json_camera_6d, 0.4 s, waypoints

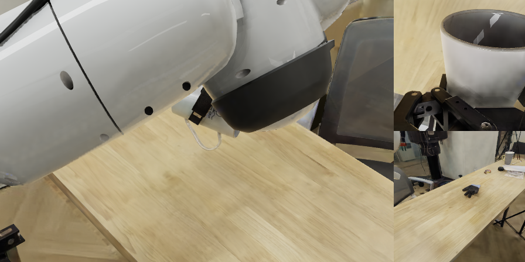R 11 -42 1141, -38 62 68, -37 57 -73, 76. Camera 815, 0 -80 -60
{"arm": {"position": [0.011, -0.042, 1.141], "rotation": [0.845, 0.534, -0.014, -0.372, 0.570, -0.733], "gripper": 0.076}}

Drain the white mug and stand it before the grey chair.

{"arm": {"position": [0.006, -0.062, 1.145], "rotation": [0.614, 0.757, 0.223, -0.393, 0.538, -0.746], "gripper": 0.036}}
